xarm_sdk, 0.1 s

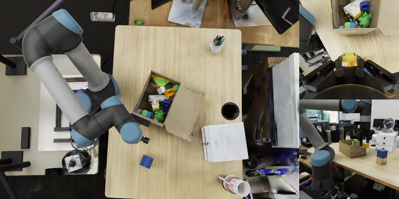R 270 -162 142, 0 0 -100, 91 -42 0, 45. Camera 337 -203 1436, 0 16 -99, 100 -3 0
arm.set_servo_cartesian([270.5, -161.5, 141.7, 179.8, 0.2, 65.2])
arm.set_gripper_position(445)

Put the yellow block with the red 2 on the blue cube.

arm.set_servo_cartesian([284.8, -189.4, 144.8, 179.8, 0.1, 65.0])
arm.set_gripper_position(42)
